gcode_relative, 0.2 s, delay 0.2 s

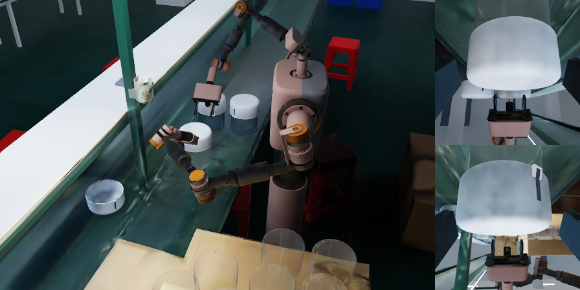R 458 -300 227, 10 75 -66, -99 13 0, 78. L 490 -42 224, -10 -74 -67, 99 -13 0, 78. Camera 108 1615 1360, 12 -82 -56, -99 -14 0

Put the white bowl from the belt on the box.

T1 G91 G1 X0.0 Y0.0 Z0.0 A0.5 B-0.2 C0.1 S78.0
T2 G91 G1 X-2.8 Y1.2 Z3.0 A-1.5 B3.0 C2.0 S78.0
